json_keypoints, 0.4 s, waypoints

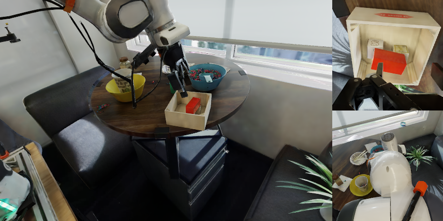R 593 -262 96, 15 -26 -95, 88 47 1, 73. Camera 214 -579 393, 52 60 -61, 69 -71 -12
{"arm": {"points": [574.8, -230.9, 210.8, 551.5, -284.0, 95.9, 633.8, -240.4, 96.8]}}

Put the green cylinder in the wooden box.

{"arm": {"points": [639.7, -119.1, 223.2, 610.9, -161.8, 105.3, 691.3, -115.7, 105.4]}}
